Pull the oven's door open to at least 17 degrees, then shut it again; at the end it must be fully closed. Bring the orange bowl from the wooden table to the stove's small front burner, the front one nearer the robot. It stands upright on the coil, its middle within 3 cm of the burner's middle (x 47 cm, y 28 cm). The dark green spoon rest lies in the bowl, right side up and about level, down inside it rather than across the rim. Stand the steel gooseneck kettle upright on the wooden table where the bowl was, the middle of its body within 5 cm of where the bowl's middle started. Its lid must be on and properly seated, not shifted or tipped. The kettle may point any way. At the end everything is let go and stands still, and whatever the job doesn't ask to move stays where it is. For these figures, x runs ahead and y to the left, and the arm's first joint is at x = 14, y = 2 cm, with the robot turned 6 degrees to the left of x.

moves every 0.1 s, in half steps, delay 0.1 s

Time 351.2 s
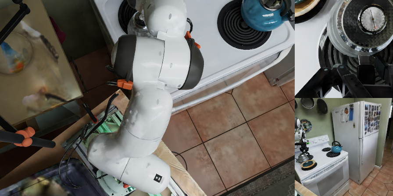C580 R500787398492598482412502547050e504666302

R494518499506500499460
R496512501506500499460
R498510502504500499460
R498510498504500499463
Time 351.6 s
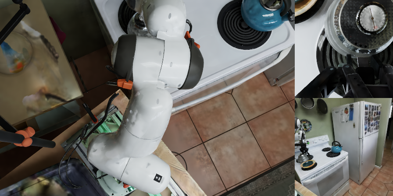C580 R499789398492598482412502547032e504667302

R498510498504502499474
R498510498504502499475
R498510498504500501475
R498510498502500502475
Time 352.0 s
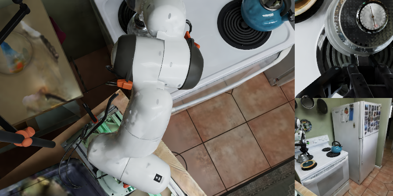C580 R499789398493598483412501548025e504666302

R498508498
R497508496
R497508496
R497508496
